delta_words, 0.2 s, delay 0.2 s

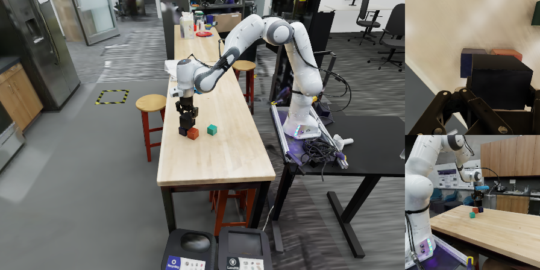R -86 757 1079, 1 100 0, 84 -1 -55, 67. Camera 873, 0 63 78, 100 0 0

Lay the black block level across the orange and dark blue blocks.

R right 2 down 6 away 1 tipaway 0 close 40
